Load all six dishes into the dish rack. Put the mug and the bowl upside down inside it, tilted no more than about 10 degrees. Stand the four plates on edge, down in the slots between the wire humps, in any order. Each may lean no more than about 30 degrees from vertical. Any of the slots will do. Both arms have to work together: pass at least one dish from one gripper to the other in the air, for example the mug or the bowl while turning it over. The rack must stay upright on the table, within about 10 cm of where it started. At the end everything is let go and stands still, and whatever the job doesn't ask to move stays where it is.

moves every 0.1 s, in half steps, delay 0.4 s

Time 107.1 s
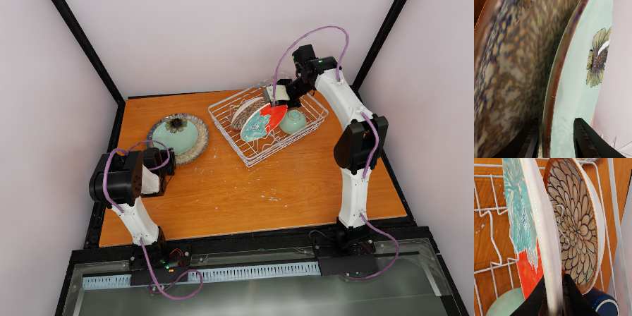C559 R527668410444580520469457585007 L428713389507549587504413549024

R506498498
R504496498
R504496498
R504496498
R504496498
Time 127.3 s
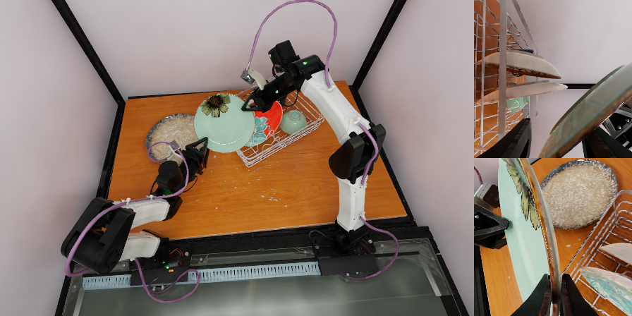C559 R502650389425566504534534588006 L472671371548500587503400499036

L500504500
L500504500
L500504500
L500504500
L502504500
L500504500
L500504500
hold
L500504500
L502504500
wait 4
L492502497
L485504493
L465504487498500502500
L445506482496500504500
R504496500504498500495 L422516492489498507500
R510494501506496498495 L409528503483496511500
R512496497506496496495 L429536508481498511500
R518492495512492495495 L452532502483510511500
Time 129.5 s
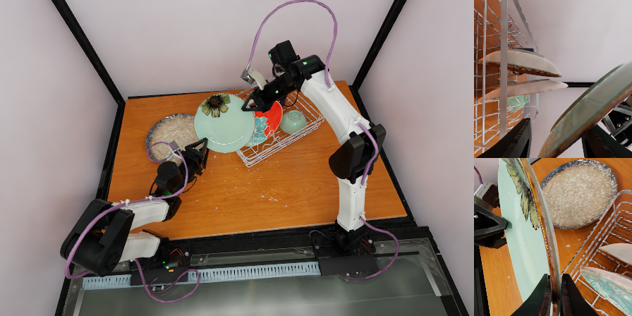C559 R502650389425566504534533588006 L470671370550500587503400499036

R524492496519490491495 L462518501489516509500
R529488494523488490495 L453512506493516509500
R535480495529486488495 L445510508495514512495
R539476495533484489495 L451506508497516512495
R543474493537482487495 L451502506501518512500
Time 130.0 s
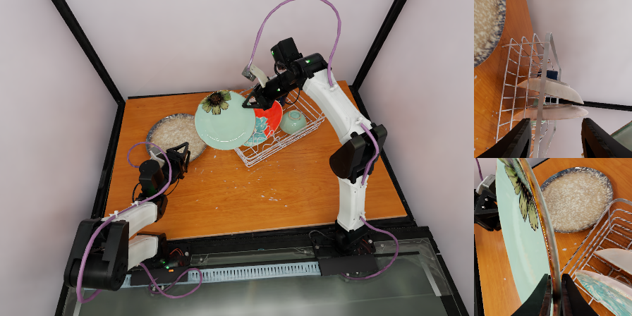C559 R502648391424564506532529590006 L452680371541517590507401515036

R547474494537482485495 L447504506501518512500
R547474492539482483495 L445508506501518514500
R545476491539484483495 L443508506501516514500
R537486489529488484495 L467490509507518513500
R539490491527490482495 L465492511507516513500
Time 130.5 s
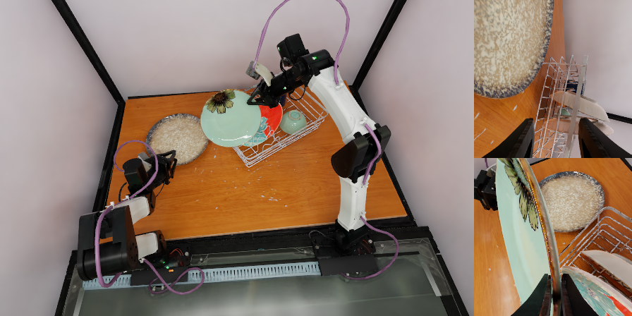C559 R507645392424564509524515596006 L438692370539532586510405531031

R541498493528488478495 L459496513507516513500
R544500497532488476495 L437506515503514512500
R540502497526492480495 L453494516507512511500
R544500499530490478495 L457498517507514511500
R548498498532488476495 L459504517507516511500
